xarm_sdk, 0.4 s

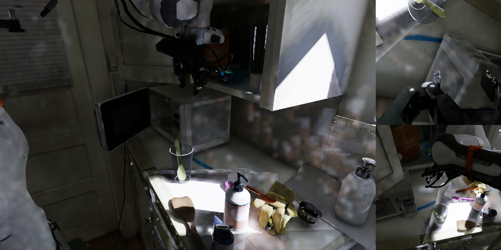R 555 121 352, 17 29 -94, -14 95 27, 57. Camera 38 -394 511, 65 66 -38, 71 -71 -3
arm.set_servo_cartesian([554.7, 121.1, 352.3, 164.0, 11.8, -175.2])
arm.set_gripper_position(551)

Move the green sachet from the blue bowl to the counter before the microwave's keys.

arm.set_servo_cartesian([592.4, 109.1, 417.2, 176.0, 11.9, -202.3])
arm.set_gripper_position(622)
